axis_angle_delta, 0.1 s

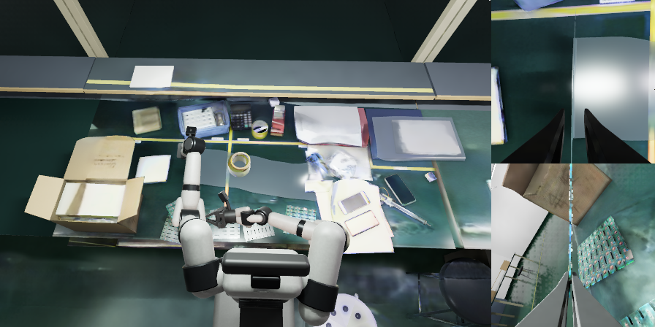R 260 219 104, -3 98 -17, 56 -12 -82, 4. L 557 295 127, 35 -2 -94, -8 -100 -1, 19. Camera -93 33 1268, 47 2 -88, 1 -100 -1

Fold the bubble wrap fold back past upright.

right position: -2.2 3.1 -0.2; rotation: -0.52 0.86 -0.03 15.2; gripper: 0.0
left position: 0.0 0.0 0.0; rotation: 0.87 -0.33 -0.35 0.1; gripper: 1.8
